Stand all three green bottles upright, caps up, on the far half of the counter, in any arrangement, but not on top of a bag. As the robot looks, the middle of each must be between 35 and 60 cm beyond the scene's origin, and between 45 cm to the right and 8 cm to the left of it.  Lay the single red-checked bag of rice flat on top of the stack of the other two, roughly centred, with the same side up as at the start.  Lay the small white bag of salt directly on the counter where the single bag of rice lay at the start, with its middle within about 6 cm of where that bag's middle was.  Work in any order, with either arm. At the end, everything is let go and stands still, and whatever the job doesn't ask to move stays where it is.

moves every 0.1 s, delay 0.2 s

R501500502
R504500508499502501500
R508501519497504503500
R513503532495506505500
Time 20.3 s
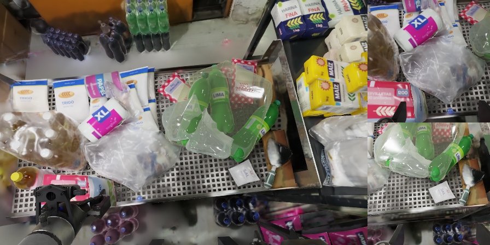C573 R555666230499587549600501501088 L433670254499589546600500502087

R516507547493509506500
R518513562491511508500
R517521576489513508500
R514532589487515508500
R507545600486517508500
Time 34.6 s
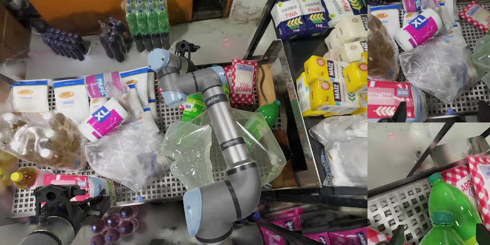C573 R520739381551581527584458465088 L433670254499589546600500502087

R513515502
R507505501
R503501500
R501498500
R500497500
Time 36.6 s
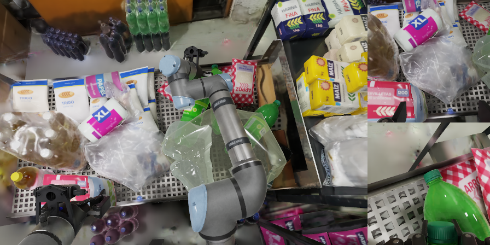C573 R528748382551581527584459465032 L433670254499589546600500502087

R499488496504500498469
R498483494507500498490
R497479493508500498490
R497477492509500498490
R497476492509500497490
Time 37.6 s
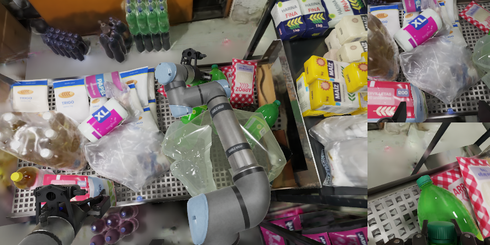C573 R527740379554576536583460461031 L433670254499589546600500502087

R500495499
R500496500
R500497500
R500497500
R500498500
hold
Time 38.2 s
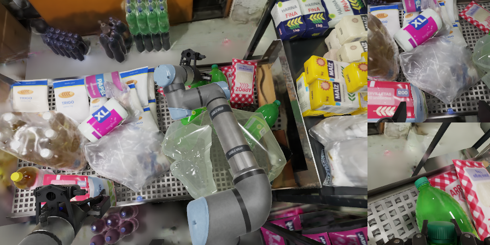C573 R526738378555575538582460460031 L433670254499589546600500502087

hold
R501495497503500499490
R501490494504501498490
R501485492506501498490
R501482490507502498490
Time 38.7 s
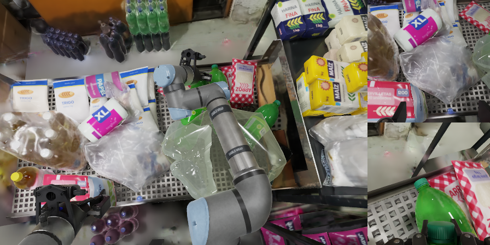C573 R526737378555574539582460459031 L433670254499589546600500502087

R501480488508502498490
R501480488508502498490
R501482489507502498490
R505483490506504498490
R509484490504506499490
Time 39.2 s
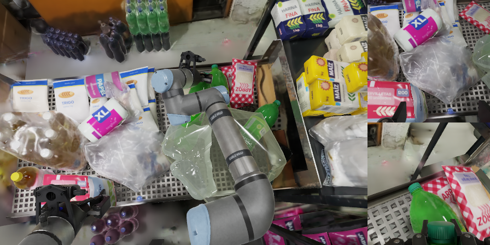C573 R527731375557570543581462455031 L433670254499589546600500502087

R512484491503507500490
R515484491502509500490
R516484491502509500490
R518484491502510500490
R514487494501508500490
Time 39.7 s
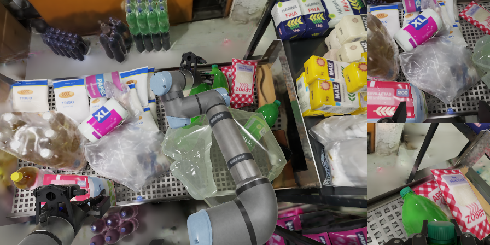C573 R529726372561567543577463449031 L433670254499589546600500502087

R513487491501508501490
R512488489501508501490
R513487486501509501490
R513487485501510501490
R514488483501510501490
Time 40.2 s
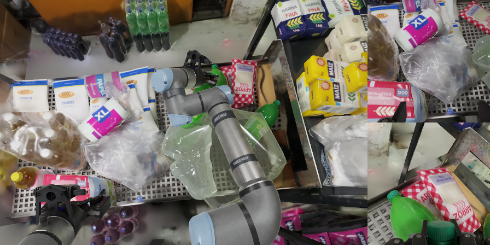C573 R533722369564567539573464441031 L433670254499589546600500502087

R511491486501508500490
R513492486500509501490
R514493485500510501490
R516494484499511501490
R517494483499512502490
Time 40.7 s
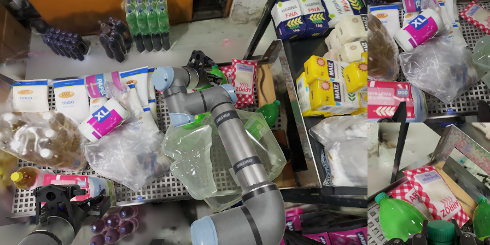C573 R536718365567567533567466434031 L433670254499589546600500502087

R517494483499512502490
R515495485499511502490
R515495485499511502490
R515496485499511502490
R516496483499512502490
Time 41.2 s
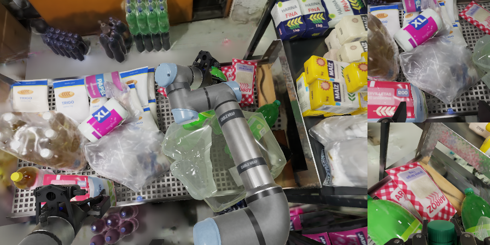C573 R541717360569568525559466427031 L433670254499589546600500502087

R516497484499512502490
R516497482498513503490
R516497482498513503490
R516497481498513503490
R515497481499512503490
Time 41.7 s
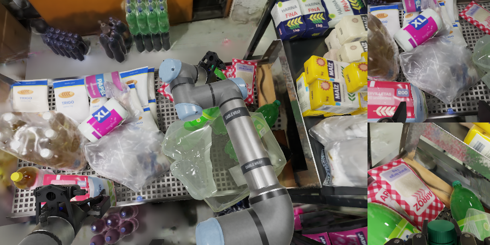C573 R545715355570570516551467420031 L433670254499589546600500502087

R514497480499513503490
R514498480499513503490
R513498479499514503490
R512498480499513503490
R513499480499512503490
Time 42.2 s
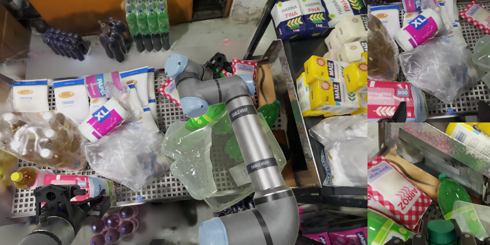C573 R549714349569572506541468415031 L433670254499589546600500502087

R513500480499512502490
R514501479499512502490
R515502479499512501490
R515502479499513501490
R513503481499511501490
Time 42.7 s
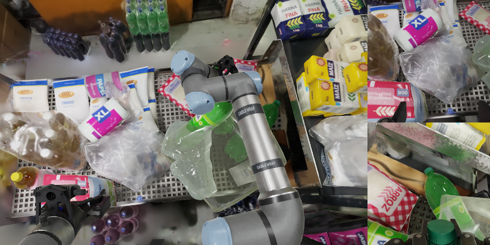C573 R553714343567574497530468410031 L433670254499589546600500502087

R512503481499511501490
R511503480499511501490
R511503478499511501490
R511503477498512501490
R511504476498512501490
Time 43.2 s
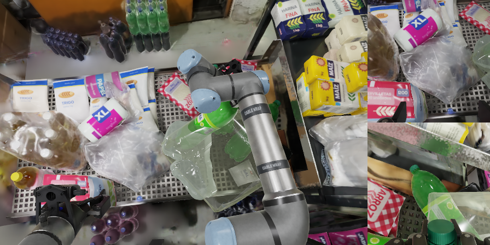C573 R556714337566574489520468407031 L433670254499589546600500502087

R509504479498510501490
R509504479499511501490
R508504478499511501490
R508504477499511501490
R507503475499512501490
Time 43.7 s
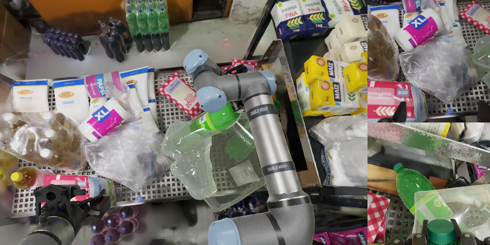C573 R559714331564575481509468406031 L433670254499589546600500502087

R507503475499512501490
R506503477499511501490
R506504477499511501490
R506505477499511501490
R506506476499511502490
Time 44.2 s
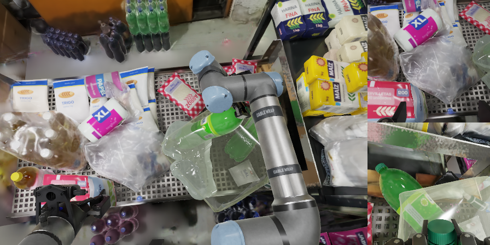C573 R561715324560575474499468405031 L433670254499589546600500502087

R506506475498511502490
R506506475498512502490
R506506477498511502490
R505506477499511502490
R505507476499511503490
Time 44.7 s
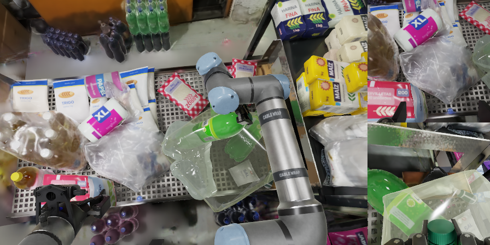C573 R563716318556576467488467406031 L433670254499589546600500502087

R505507475499511503490
R505507475499511503490
R504507474499511503490
R504507475499511503490
R503507474499511502490
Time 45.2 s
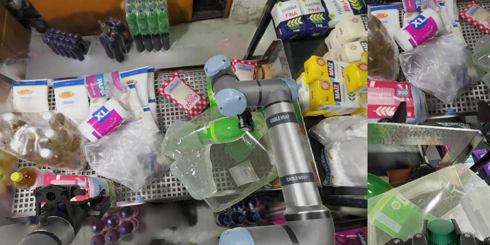C573 R565717311550577461479467408031 L433670254499589546600500502087

R503507474499511502490
R502507474499511502490
R502507474499511502490
R501507474499511502490
R501507474499511502490
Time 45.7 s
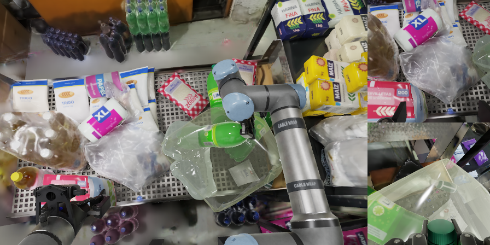C573 R565719303543578455469466411031 L433670254499589546600500502087

R501506480499509502490
R500506480499508502490
R500506479499508502490
R499507477499509502490
R499507476499510502490
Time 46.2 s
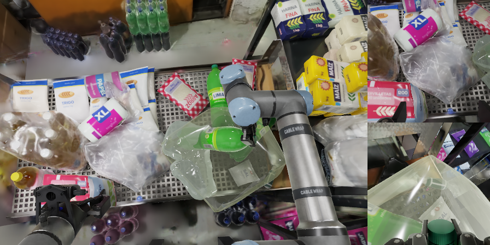C573 R566720297537579451461466415031 L433670254499589546600500502087

R499508475499510502490
R499508475499510502490
R499507478499509502490
R496507479500509502490
R494508479500509502490
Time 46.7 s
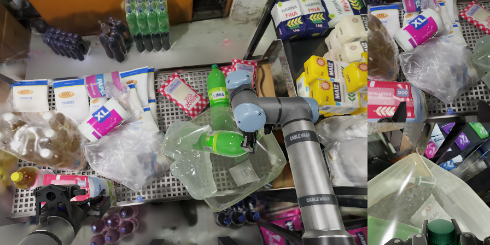C573 R565722290531580448454465419031 L433670254499589546600500502087

R492508478500509502490
R490509478500510503490
R488510478500510503490
R488510478500510503490
R489509481500509503490
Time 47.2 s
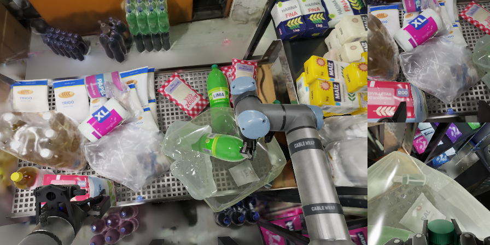C573 R564724284525580446447465423031 L433670254499589546600500502087

R490509480500509503490
R492509479500509503490
R492509478500509503490
R493510477500509503490
R493510476500509503490
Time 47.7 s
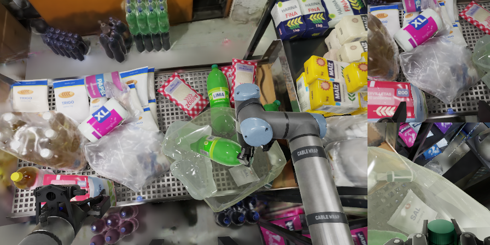C573 R561726278518582445441464428031 L433670254499589546600500502087

R493510476500510503490
R494509477500509502490
R494510478500509503490
R494511478501509503490
R494513478501508504490
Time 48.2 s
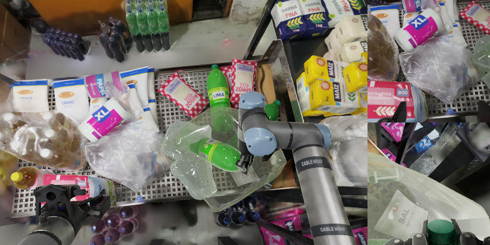C573 R559729272510582444436463433031 L433670254499589546600500502087

R494514478501508504490
R495514478501508504490
R495512481501507504490
R495513481502507504490
R494513481502507504490
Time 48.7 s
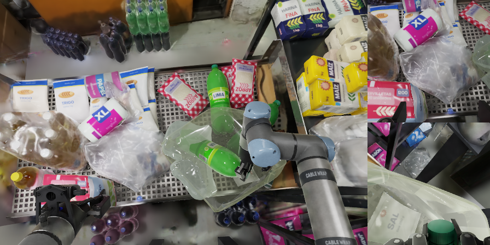C573 R557732266503584445432462438031 L433670254499589546600500502087

R493514480502507504490
R492514480502508504490
R492515479502508504490
R491515479502508504490
R491515479502508504490
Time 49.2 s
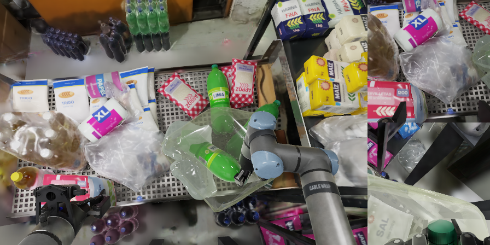C573 R555736260496585448429461442031 L433670254499589546600500502087

R492514481502507504490
R492515481502507504490
R492516482502506504490
R491517482503506504490
R491517482503506504490
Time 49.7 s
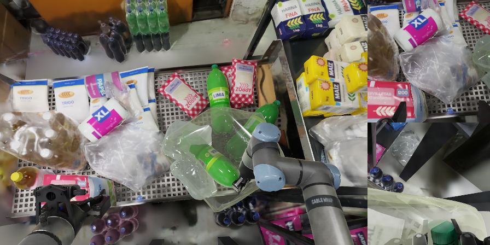C573 R553740255489587451426460446031 L433670254499589546600500502087

R490517482503507504490
R490518482503507504490
R490518482503507504490
R492514486502505503490
R492516490503504504490
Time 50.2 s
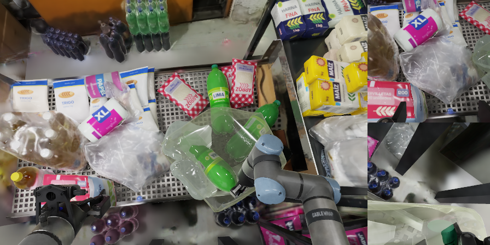C573 R550745250483588456424460449031 L433670254499589546600500502087

R492517493503503504490
R491520495504503505490
R490522497505503505490
R490523498505503506490
R489524498506503506490
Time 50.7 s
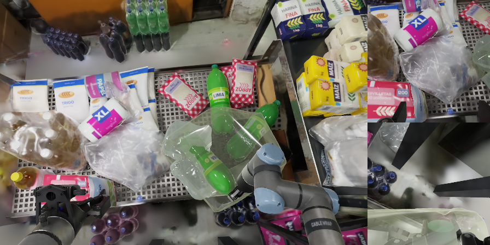C573 R548750247478589460423459451031 L433670254499589546600500502087

R489524498506503506490
R489524498506503506490
R491519499504502504490
R493519497504502504490
R495519496504502504490
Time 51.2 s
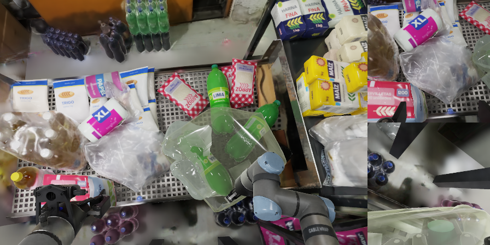C573 R545756247473590467424459450031 L433670254499589546600500502087

R497516496503501504490
R497512497502501503490
R498507498
R498504498500501501523
R498502499499501501523
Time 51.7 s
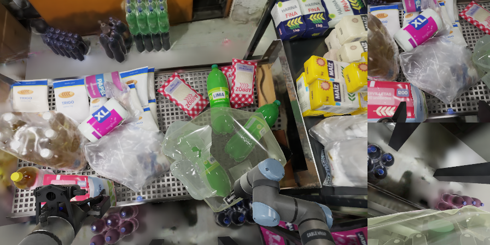C573 R544761246470591471425459449031 L433670254499589546600500502087

R499495499499500501523
R499489499499500501523
R499483499499500501523
R500479499500500500508
R500477500
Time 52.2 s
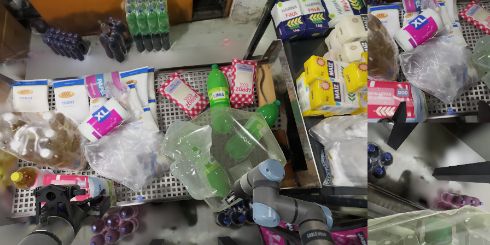C573 R544761246469591471425458449050 L433670254499589546600500502087

R500475500
R500475500
R500475499
R500480499
R500486499
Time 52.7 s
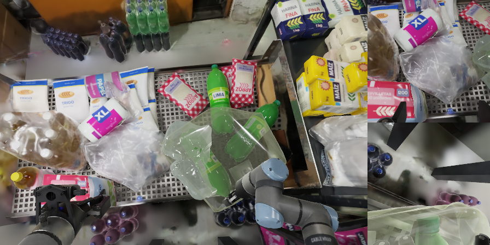C573 R544754246469591472425458449054 L433670254499589546600500502087

R500492499
R500495500
R500498500
hold
hold
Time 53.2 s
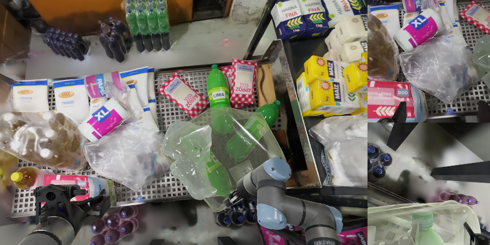C573 R544750246469591472425458449054 L433670254499589546600500502087

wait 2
R500499505501498501500
R500495520503493501500
R499490543506485501500
R497485569510476502500
R492482594513467502500
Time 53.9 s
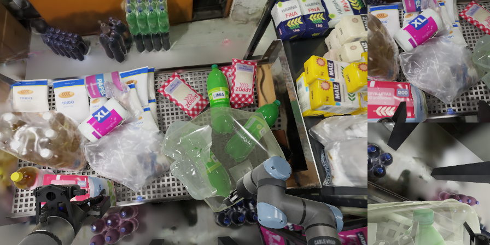C573 R544749247469591472426458447054 L433670254499589546600500502087

R485481613516460502500
R476483625517455502500
R478488599514464502500
R471491599513463502500
R466495595513464501500
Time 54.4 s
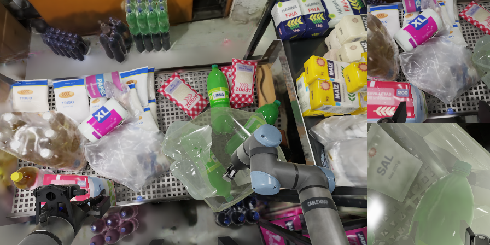C573 R542744275477594475449466421054 L433670254499589546600500502087

R461497594513463501500
R461499585512466501500
R467501566509473501500
R477501543506482501500
R486502525503490500500
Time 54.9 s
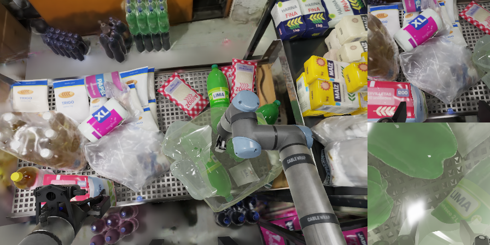C573 R532742304484597481483478404054 L433670254499589546600500502087

R493502513501495500500
R497501506
R498501503
hold
hold
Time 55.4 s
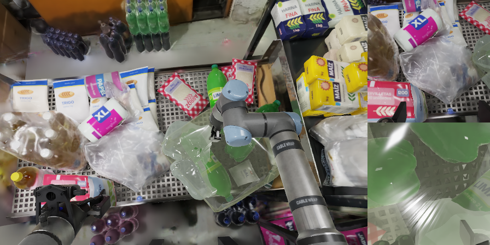C573 R528742313486597483495482402054 L433670254499589546600500502087

hold
R500501504501499500500
R498501516502495501500
R495502535504490502500
R491503557507483502500
R487506577509477503500
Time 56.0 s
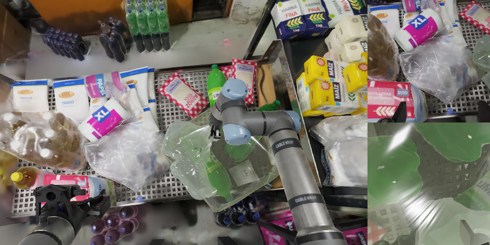C573 R527742314486598483497482402054 L433670254499589546600500502087

R483510593511472503500
R479515604513467503500
R476521609514464503500
R473526608515462502500
R472530603515461502500
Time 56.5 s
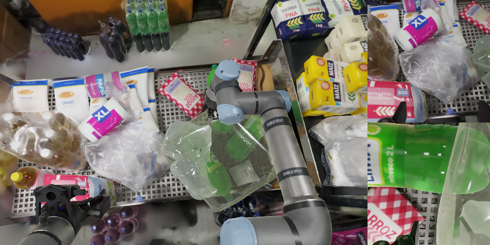C573 R524744338487598489521492403054 L433670254499589546600500502087

R471532594515462501500
R473533582514464500500
R475531568512468500500
R479528553510474500500
R485521537507481500500
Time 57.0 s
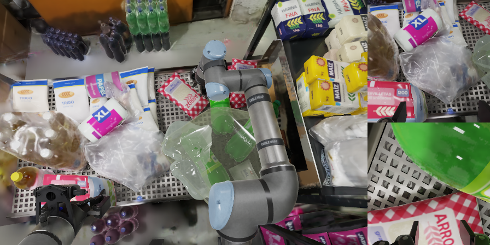C573 R516753368487599499557507418054 L433670254499589546600500502087

R490514523505488500500
R494508513503493500500
R497504506501497500500
R499502503
hold
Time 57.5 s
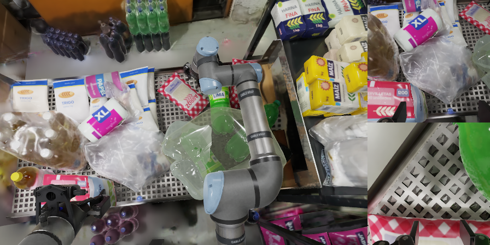C573 R511759379487599504572512431054 L433670254499589546600500502087

hold
hold
L502500503
L506500514500498498500
L513502529500497496500
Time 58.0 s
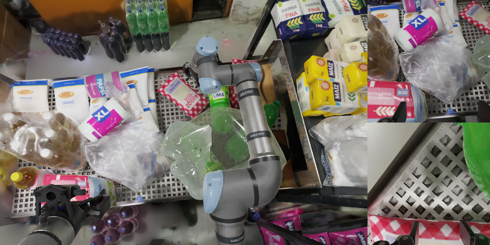C573 R511759380487599504572512432054 L433670254499589546600500502087

L523503549501495494500
L532508569501492492500
L542514588501490489500
L551523605501488487500
L559535619501487485500
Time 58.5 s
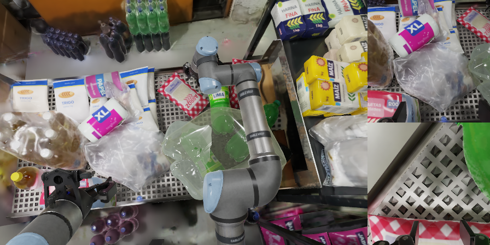C573 R511759380487599504572512432054 L438671265501588547600495506087

L547530595500490488500
L551542601500489487500
L556554606500488486500
L545546584500490489500
L551561593499489487500
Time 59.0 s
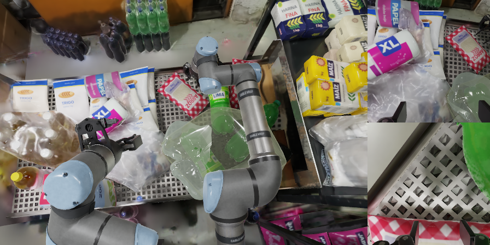C573 R511760380487599504572512432054 L454680295508588547597482518087

L555575597499488486500
L545563577499490489500
L550578582499489487500
L552591582498488486500
L541575564499491489500
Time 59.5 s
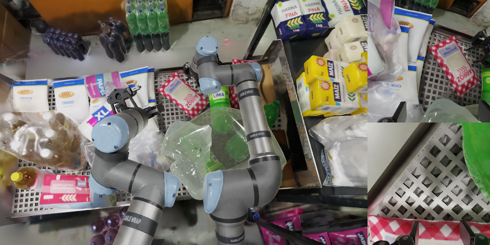C573 R511760380487599504572512432054 L469698323513587548591470529087

L544587564498490488500
L543595560498490488500
L544604558498489487500
L534583544498492490500
L531582537498492490500
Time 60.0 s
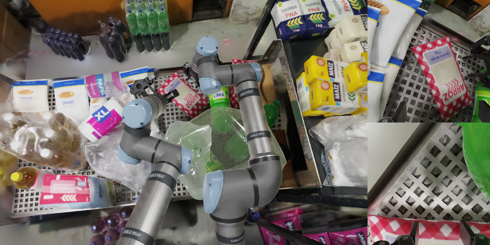C573 R511759380487599504572512432054 L483723344519586548583459539087

L527575530498493491500
L524568525498494492500
L519555519499495494500
L513537512499497496500
L508522507
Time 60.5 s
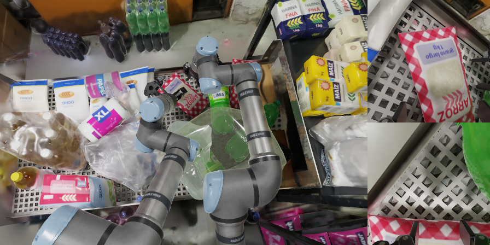C573 R511759380487599504572512432054 L492748355524584548574452547087

L504512503
L503506502
L502503501
hold
hold
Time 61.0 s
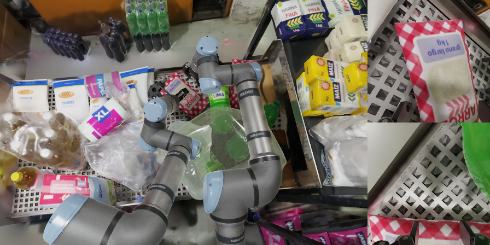C573 R511759380487599504572512432054 L494755357525584548572451549087

hold
hold
hold
R501505501500499500460 L501504501
R502509502500499500460 L503509501
R503513502500499500460 L504513502
